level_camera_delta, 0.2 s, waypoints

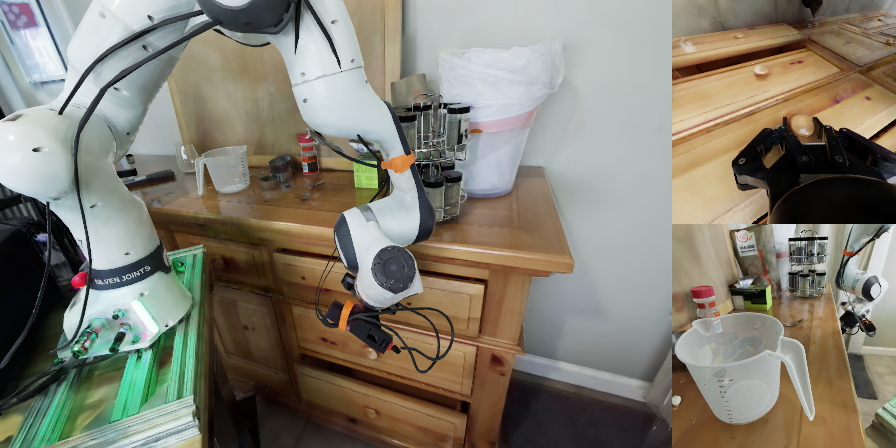R 20 539 634, -11 72 69, -81 -47 35, 47. Camera 350, -5 46 89, 100 10 0

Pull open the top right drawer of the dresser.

R498499496500500500474
